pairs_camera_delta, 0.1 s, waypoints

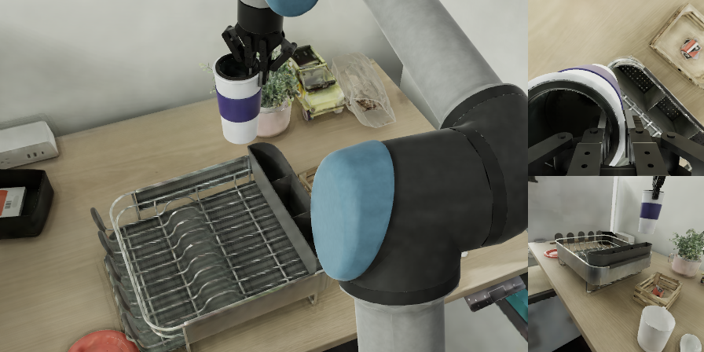R -11 -179 1023, -5 67 74, 93 30 -21, 11. Camera 972, 0 -68 -73

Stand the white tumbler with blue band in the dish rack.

position x=-9 y=+86 z=-15 rotation rx=-0.2 ry=+0.0 rz=+0.0 grip=-11
